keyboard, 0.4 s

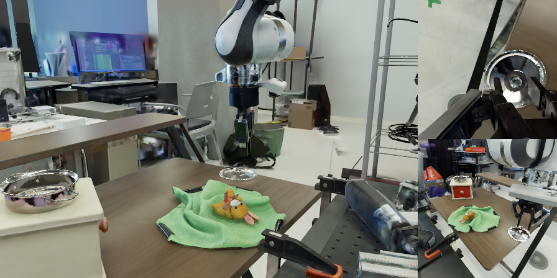R 92 250 899, 4 100 -1, -25 0 -97, 34. Camera 315, 0 24 97, 100 0 0

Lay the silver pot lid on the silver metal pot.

> r1 w1
